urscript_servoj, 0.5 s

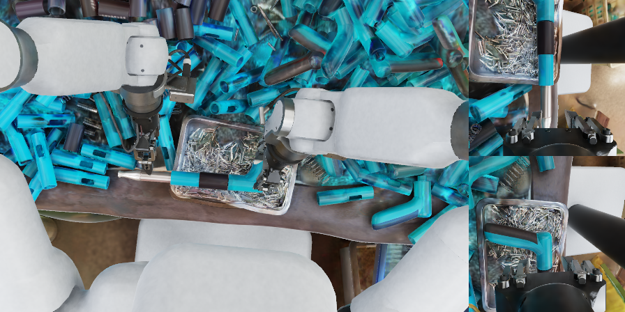R joints 62 63 -118 122 -96 25 20, 267 -59 112, -17 25 -95, -98 -3 17, 50. L joints 118 74 -53 -105 -80 26 50, 269 151 108, -47 0 -88, -88 -3 47, 36. Camera 115 -30 1260, 16 1 -99, 9 -100 0
servoj([1.0830, 1.0909, -2.0531, 2.1349, -1.6795, 0.4360, 0.3467]) # right
rq_move(110) # right
servoj([2.0653, 1.2885, -0.9269, -1.8412, -1.4006, 0.4589, 0.8677]) # left
rq_move(150) # left

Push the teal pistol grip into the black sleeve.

servoj([1.2931, 0.9458, -2.1778, 2.1678, -1.8048, 0.4147, 0.5503]) # right
rq_move(109) # right
servoj([1.9069, 1.2116, -0.8336, -1.8881, -1.3225, 0.4005, 0.9846]) # left
rq_move(151) # left
